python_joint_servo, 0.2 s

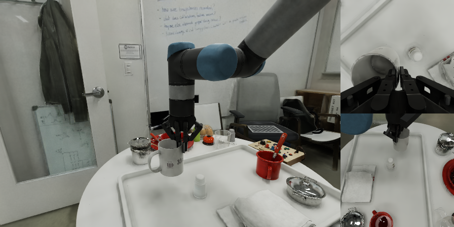R joints -176 -54 96 -132 -90 46, 628 178 181, 0 0 -100, -68 -74 0, 6. Camera 223 434 414, 85 -46 -25, -48 -88 -3
arm.servo_j([-3.073, -0.945, 1.683, -2.310, -1.570, 0.810])
arm.gripper.move(0.006)

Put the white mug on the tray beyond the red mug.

arm.servo_j([-3.073, -0.948, 1.683, -2.309, -1.570, 0.810])
arm.gripper.move(0.000)
